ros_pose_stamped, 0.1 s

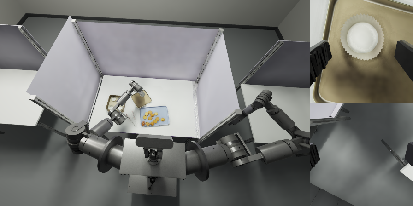R 291 -608 371, 1 0 -100, 64 -77 1, 96. L 666 198 56, 22 -18 -96, -64 -77 0, 70. Camera -146 -4 1428, 46 2 -89, 7 -100 1
right_pose: {position: {x: 0.2915, y: -0.6083, z: 0.3708}, orientation: {x: 0.940, y: 0.342, z: 0.006, w: 0.004}}
right_gripper: {position: 0.0960}
left_pose: {position: {x: 0.6656, y: 0.1978, z: 0.0556}, orientation: {x: 0.930, y: -0.337, z: 0.136, w: 0.049}}
left_gripper: {position: 0.0701}

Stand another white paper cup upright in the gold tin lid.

left_pose: {position: {x: 0.6390, y: 0.2301, z: 0.0772}, orientation: {x: 0.928, y: -0.345, z: 0.130, w: 0.048}}
left_gripper: {position: 0.0725}
